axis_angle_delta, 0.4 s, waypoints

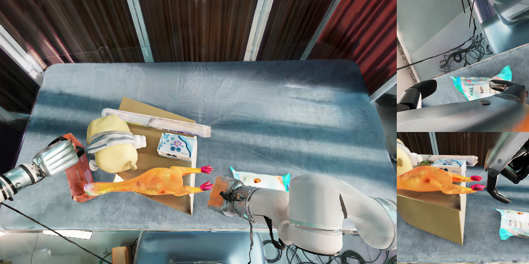R 276 -114 246, -28 -48 -83, 40 73 -56, 71, tips 1 83 130, -8 142 145, -16 79 91, -33 80 78, -49 79 65. L 496 414 148, 45 35 -82, 54 -84 -6, 68, tips -10 83 134, 1 138 151, 11 78 90, 26 80 78, 42 87 67. Camera 180 -25 856, 47 1 -88, -3 -100 -2

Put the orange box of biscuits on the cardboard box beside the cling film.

right position: 0.0 0.0 0.0; gripper: 7.0; thumb: 0.0 -0.1 0.0; index: 0.0 0.1 0.0; middle: 0.0 0.0 0.0; ring: 0.0 0.0 0.0
left position: -1.1 0.6 -7.0; rotation: 0.51 -0.80 -0.31 3.1; gripper: 7.4; thumb: 0.0 0.1 -0.1
